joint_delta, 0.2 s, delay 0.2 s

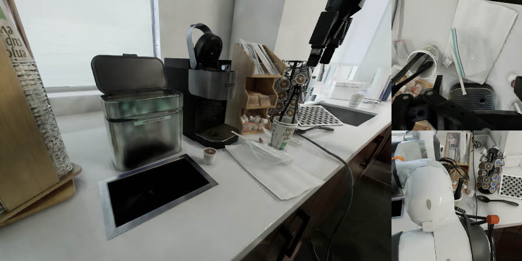R joints 0 -25 0 -127 -4 108 -4, 449 -19 326, 10 -7 -99, -7 99 -8, 88. Camera 273 481 331, 73 -54 -42, -57 -82 4

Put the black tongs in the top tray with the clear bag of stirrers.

R483485519457462567590500
